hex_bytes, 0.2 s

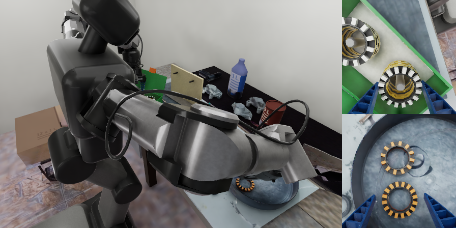R 264 616 429, -2 91 42, 100 1 4, 75. L -195 603 956, 4 98 -20, -98 0 -22, 63. Camera 659, 0 62 79, 100 0 0

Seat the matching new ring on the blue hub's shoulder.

87E7FA6EE80A7FE8083F38607F96B280280680A7A6
